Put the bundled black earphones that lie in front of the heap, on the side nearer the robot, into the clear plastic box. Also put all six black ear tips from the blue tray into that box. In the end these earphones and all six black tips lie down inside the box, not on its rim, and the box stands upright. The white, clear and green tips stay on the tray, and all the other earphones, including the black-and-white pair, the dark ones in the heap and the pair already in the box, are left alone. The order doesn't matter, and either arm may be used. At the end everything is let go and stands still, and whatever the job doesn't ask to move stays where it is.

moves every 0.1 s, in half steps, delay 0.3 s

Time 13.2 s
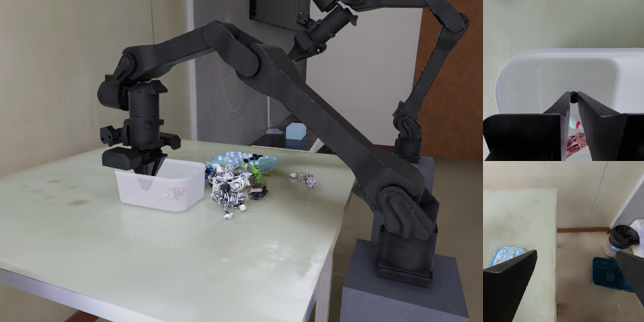C516 R542496537431565532544503590086 L453560422492600504535499594008

hold
L500500500500500500512
L500496500500500500512
L502498501500500500506
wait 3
L500456500503500505500
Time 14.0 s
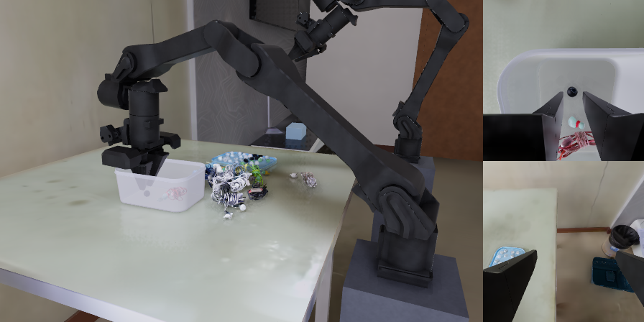C516 R542496537431565532544503590086 L453560422492600504535499594021

L503378500511500518500
L503354497513500522500
L504414498508500512500
L503484497
L502506501
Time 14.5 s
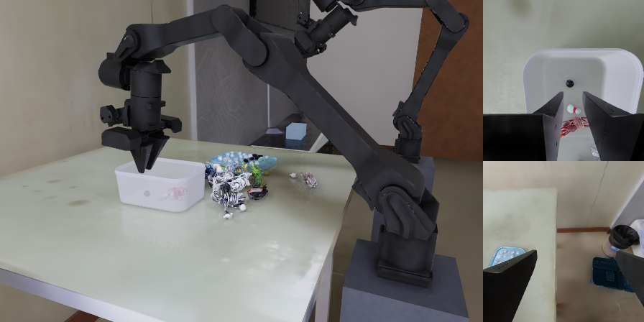C516 R542496537431565532544503590086 L453550422488599506535498594020

hold
hold
hold
hold
hold
